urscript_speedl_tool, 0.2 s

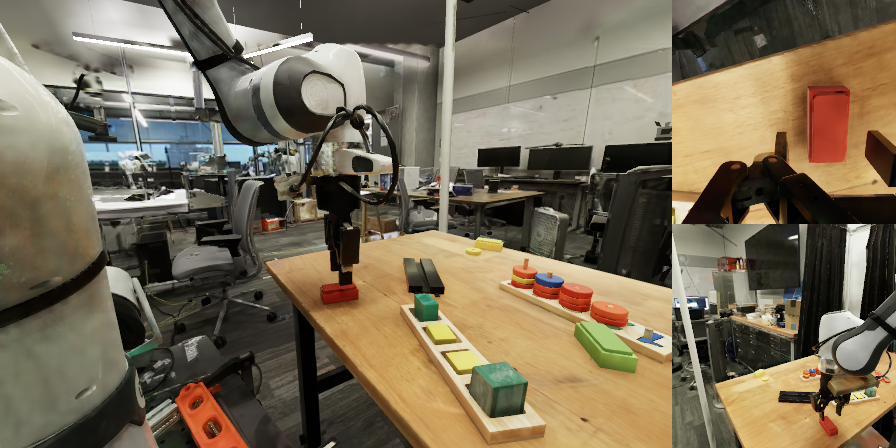R 3 187 449, -1 100 -1, -23 1 97, 57. Camera 237, -1 21 98, 100 3 0

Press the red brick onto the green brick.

speedl(in_tool([0.000, 0.002, 0.053, -0.02, -0.01, 0.00]), a=5)
rq_move(77)
